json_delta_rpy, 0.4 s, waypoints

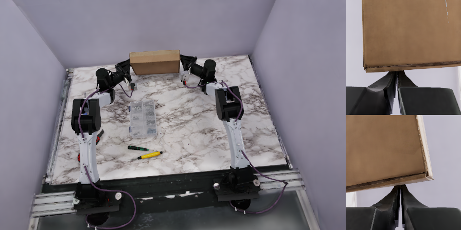R 665 -130 141, 55 83 9, 4 -13 99, 0. L 659 152 143, 60 -80 3, 11 5 -99, 0. Camera -129 -25 949, 48 -3 -88, -9 -100 -2

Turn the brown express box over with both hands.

{"right": {"position": {"x": 0.6, "y": 4.0, "z": 1.9}, "rotation": {"roll": 0.0, "pitch": -0.4, "yaw": 1.0}}, "left": {"position": {"x": 1.6, "y": -5.3, "z": 0.5}, "rotation": {"roll": -0.1, "pitch": 0.3, "yaw": -0.8}}}
